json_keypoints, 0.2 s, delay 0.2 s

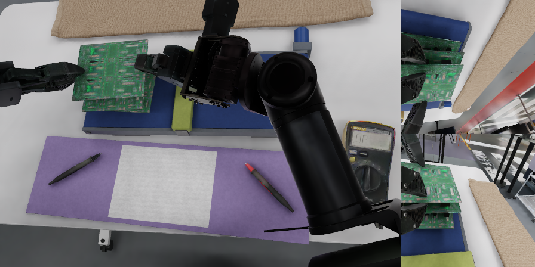R 523 42 140, 39 73 -57, 3 -62 -78, 12. L 512 182 138, 46 -69 -56, 4 -62 79, 15. Camera 156 -200 752, 34 18 -92, 7 -98 -17
{"right": {"points": [476.7, -45.0, 207.4, 522.5, 52.4, 152.0, 523.3, 32.6, 127.0]}, "left": {"points": [456.2, 264.4, 206.1, 512.3, 171.2, 152.4, 510.9, 193.2, 124.5]}}

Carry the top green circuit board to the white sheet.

{"right": {"points": [477.0, -44.8, 231.0, 523.2, 49.3, 171.7, 523.8, 37.0, 156.0]}, "left": {"points": [456.4, 264.4, 228.2, 512.4, 175.8, 168.9, 511.7, 188.1, 153.1]}}
